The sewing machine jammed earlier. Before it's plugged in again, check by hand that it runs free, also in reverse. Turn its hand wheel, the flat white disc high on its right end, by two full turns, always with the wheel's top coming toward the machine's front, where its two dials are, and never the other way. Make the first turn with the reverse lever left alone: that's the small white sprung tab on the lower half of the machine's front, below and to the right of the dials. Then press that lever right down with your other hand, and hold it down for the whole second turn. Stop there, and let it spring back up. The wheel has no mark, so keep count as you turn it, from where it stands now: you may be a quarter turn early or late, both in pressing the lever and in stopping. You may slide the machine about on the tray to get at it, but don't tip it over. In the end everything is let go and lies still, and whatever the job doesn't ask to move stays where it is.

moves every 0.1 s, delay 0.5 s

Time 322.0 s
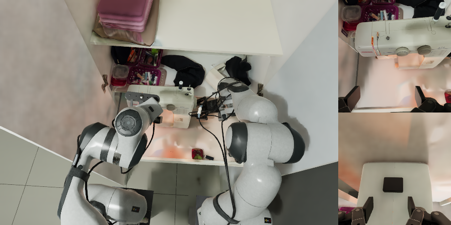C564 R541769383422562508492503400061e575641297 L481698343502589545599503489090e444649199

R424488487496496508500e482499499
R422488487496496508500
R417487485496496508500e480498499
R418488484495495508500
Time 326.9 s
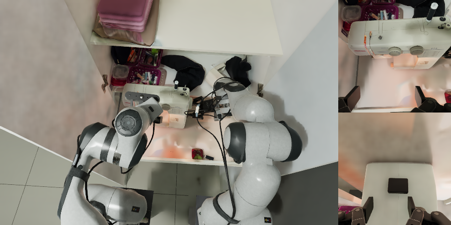C564 R535769384421560509490503401060e574642297 L481698343502589545599503489090e444649199

R500500500500500500500
R500500500
R503499500
R502499500
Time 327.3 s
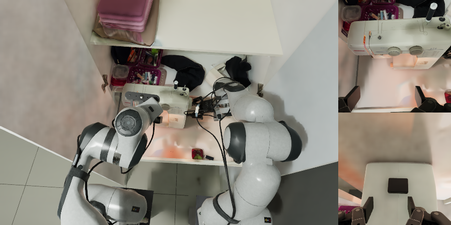C564 R534769384420560509490502400060e574642297 L481698343502589545599503489090e444649199

hold
hold
R503496498500500501530
R504491496500500502530
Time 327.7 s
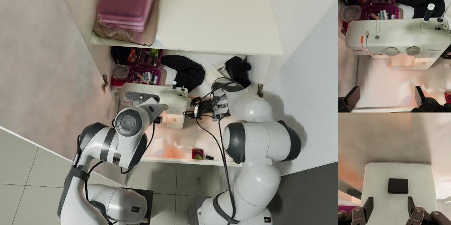C564 R533769384420560509491502400060e574642298 L481698343502589545599503489090e444649199

R505482494500500505528
R505473491500500507516
R505463488500500510500
R505456487500500512500
R504453485498501514500
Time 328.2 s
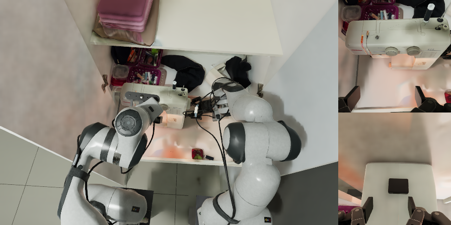C564 R533769384420560509490502400074e574642297 L481698343502589545599503489090e444649199

R503453485496502514500
R502456486493503515500
R500459487489504516500
R499463488485506517500
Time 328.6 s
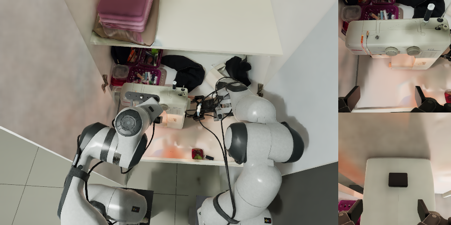C564 R534763383416554509490501401089e576640296 L481698343502589545599503489090e444649199

R499467489481506517500
R499471491476507517500
R499475493471507517500
R498480495465508518500
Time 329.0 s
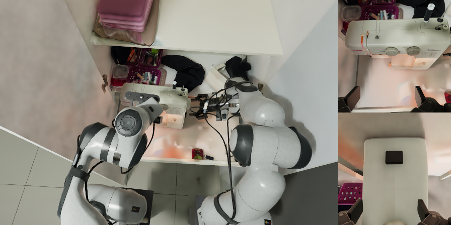C564 R535752381409541510487496401089e578639293 L481698343502589545599503489090e444649199

R498485496461508518500
R499491497456507518500
R500494499452506518500
R501496500448504517500
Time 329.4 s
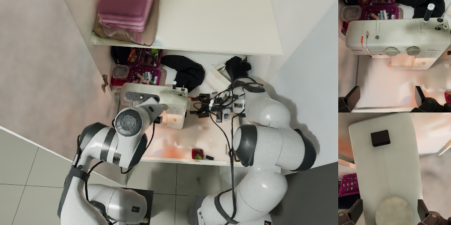C564 R535743380404528510482474405089e580639292 L481698343502589545599503489090e444649199

R502496502446503516500
R502497503447502514500
R503497503448501513500
R503497502456500511500
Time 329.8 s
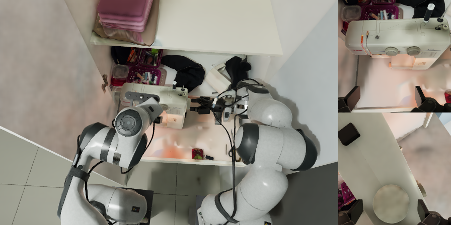C564 R534739379402514511482436426089e582640294 L481698343502589545599503489090e444649199

R504497501463499509500
R503497501476499506500
R503497501486499505500
R502497500493498504500
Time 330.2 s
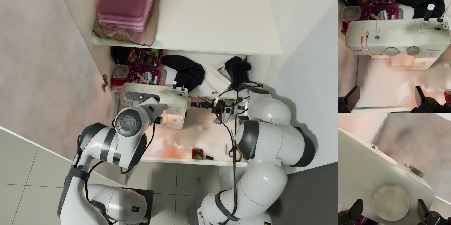C564 R534739380401505511492405469089e584643297 L481698343502589545599503489090e444649199

R502497500495498503500
R502497500496498503500
R502497500497498503500
R502498499498498502500
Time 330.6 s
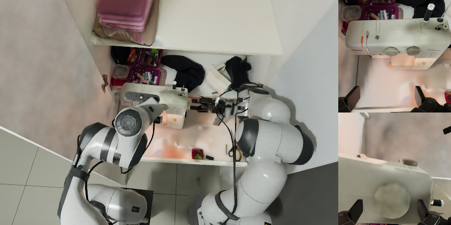C564 R535739380401502511497400497089e585645299 L481698343502589545599503489090e444649199

hold
hold
R500501498
R499500498
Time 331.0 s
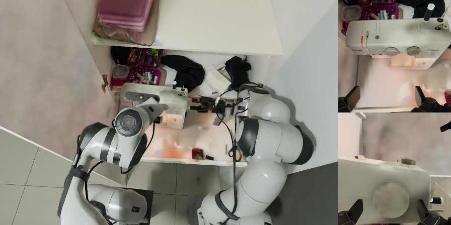C564 R535738380401501511499400499089e585645299 L481698343502589545599503489090e444649199

R499500498
R499500497
R499500497
R499500497
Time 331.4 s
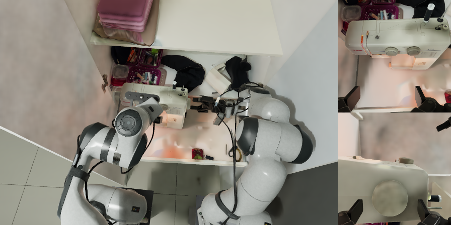C564 R535738381401499510501400500089e586646300 L481698343502589545599503489090e444649199

R499500497
R499500497
R499500498
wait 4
R498499499 L501501500500502501460
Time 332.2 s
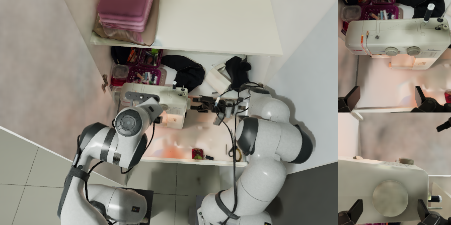C564 R535738381400499510501400500089e586646300 L481698343502589545599503489090e444649199

R496500498 L501503501500504502460
R494500497 L504507502499510505460
R492500497 L506511503499516508460
R492501497 L509517505499523511460
R492501498 L511522506499527513460
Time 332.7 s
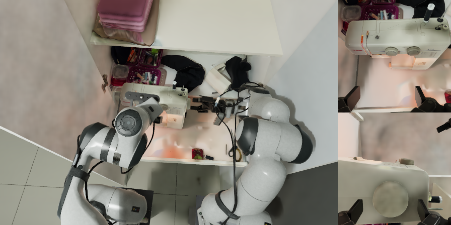C564 R535738380400499509501400500089e586646300 L481698343502589545599503489090e444649199

R494501498 L513526506498533515464
R496501499 L514528506497536516479
R498502499501502499461 L515529506497539517490
R499502500503503499461 L516529507497540518500
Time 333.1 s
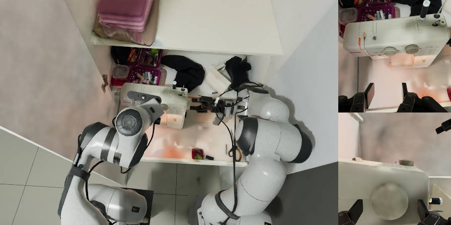C564 R534738380400499508501400500089e585646300 L482699344502590544597509477037e442648200

R499502500518503498462 L516529507498541518500
R499502500532503497478 L516529506498541518500
R498499499552502497488 L516529506498541517500
R498499499563502496488 L516529505498541517500
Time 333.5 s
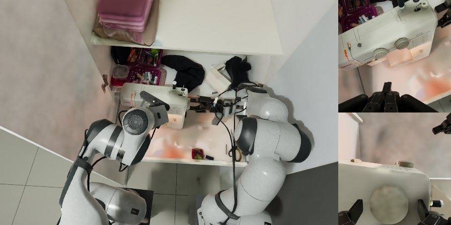C564 R532738380400499507501400500088e585646301 L485706345502591542582523447000e438644205

R498499499552502497488 L511521504498530512500
R498498499556502498490 L511521503498530512500
R498498499560502498490 L511522504499533513500
R498498499550502499490 L509516504499526510500
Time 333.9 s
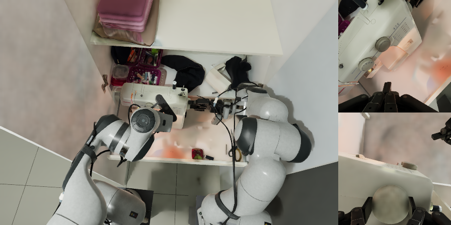C564 R532739380400500508498403475062e585646300 L490714346502592540549534420000e434639213

R498497499555501498490 L511520504499528511500
R498497498560501498490 L512522504499532513500
R498497498550501499490 L510518503499526510500
R498497498555501498490 L512521504498528511500
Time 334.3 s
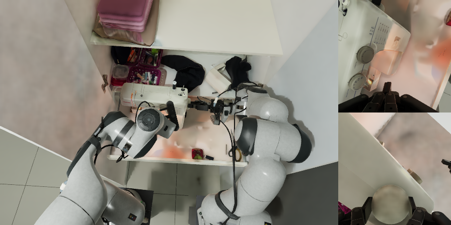C564 R532739380400502508493434425062e585646300 L493720347502593538515537408000e432635221

R498496497560500498490 L512523505498532512500
R498496497550500499490 L510517505499526510500
R498496497555500498490 L511519506499528510500
R499496496561499498490 L512521507499532512500
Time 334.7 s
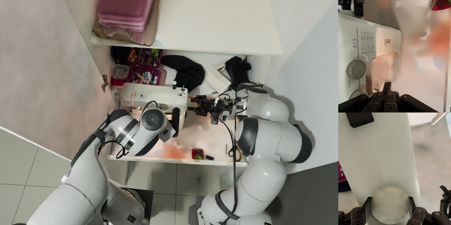C564 R532739380400502509491484402062e585646300 L496725348503593536486536408000e432632227

R499497496550499499490 L510516507499526509500
R499497496556499498490 L512519508499529510500e502491533
R499497496561499498490 L513520510499533512500
R499497496550499498490 L511515508499526509500
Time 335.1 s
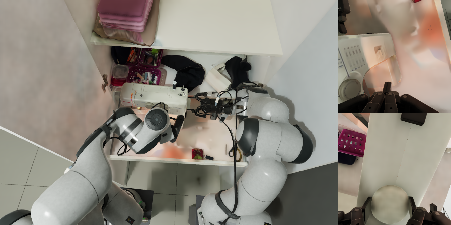C564 R532740380400502510492536407062e586646300 L498731349503594534458532415000e432630234

R500497495550499498490 L512518510499527510500
R500498495552499498490 L513519512499531511500
R500498495545499498490 L514522513499535512500
R500498495535499499490 L514524514499536513500
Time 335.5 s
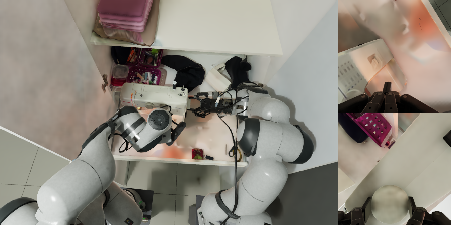C564 R533740381401502510495581442062e586646300 L501736350503594533432526431000e433627241

R501499496519499500528 L514525515499535512500
R501499496508499500528 L514524515499533512500
R501499496489499502528 L513522516500529510500
R502499497474500503517 L512520516500527509500
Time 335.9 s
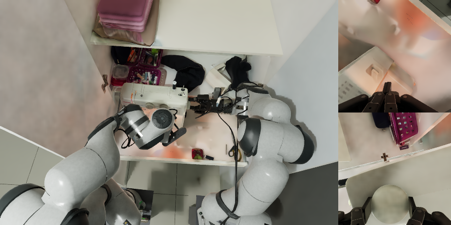C564 R533739381401501511500599488062e587646300 L504741351504595531413519454000e436626249

R502499497452500504505 L510518516500523508500
R502499497440500505500 L509516515500519507500
R502498498451500505500 L507511512500513505500
R502498498446501505500 L506508510500509503500
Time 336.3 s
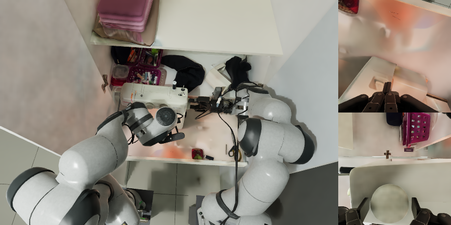C564 R532739380401501510501600499084e587646300 L508748354504596528401509485000e442624258

R503498498441501505500 L506506509500507502500
R503499499452501504500 L504504506500505501500
R503498499447501505500 L504504506500503501500
R503498500442501505500 L504504505
